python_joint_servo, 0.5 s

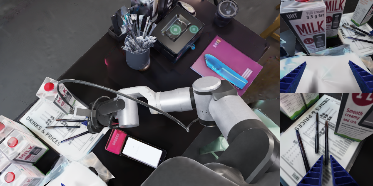R joints -42 -33 55 -77 -41 31 -83, 479 -40 22, 52 49 -70, 68 -73 0, 19. L joints 25 11 -6 -133 14 47 94, 343 214 112, 79 -14 -59, -15 -99 3, 103. Camera 156 -31 1038, 22 -23 -95, -73 -69 0
right.servo_j([-0.737, -0.585, 0.952, -1.351, -0.720, 0.538, -1.442])
right.gripper.move(0.019)
left.servo_j([0.428, 0.192, -0.100, -2.313, 0.242, 0.815, 1.648])
left.gripper.move(0.103)

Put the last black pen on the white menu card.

right.servo_j([-0.584, -0.919, 0.854, -1.813, -0.742, 0.641, -1.350])
right.gripper.move(0.033)
